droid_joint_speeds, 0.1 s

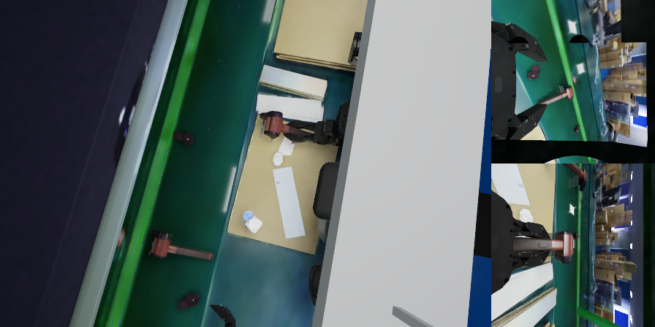R joints -34 -92 131 -145 -15 -36 -80, 205 -276 118, 90 1 -43, 1 -100 0, 31. L joints 33 45 68 -134 44 67 -46, 374 454 242, 75 -31 -59, -37 -93 1, 108. Camera 297 104 1308, 4 -17 -98, -98 -22 0

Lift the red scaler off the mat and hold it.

[0.00, 0.00, 0.00, 0.00, 0.00, 0.00, 0.00, 1.00, 0.00, 0.00, 0.00, 0.00, 0.00, 0.00, 0.00, 0.00]
